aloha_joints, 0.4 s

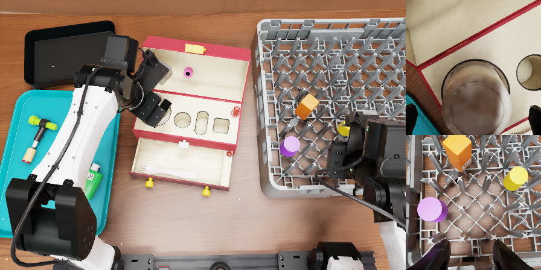R joints -3 53 55 -61 0 0, 236 -265 215, 55 -4 -83, -6 -100 0, 31. L joints -8 100 82 -54 10 28, 384 153 155, 27 -24 -93, -63 -77 1, 87. Camera 32 36 907, 33 -1 -94, -2 -100 1
[-0.148, 1.747, 1.434, -0.940, 0.182, 0.494, 0.99, -0.051, 0.924, 0.955, -1.061, 0.001, 0.001, 0.36]

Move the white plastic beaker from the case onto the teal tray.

[-0.158, 1.760, 1.401, -0.897, 0.175, 0.506, 1.00, -0.051, 0.924, 0.955, -1.061, 0.001, 0.001, 0.36]
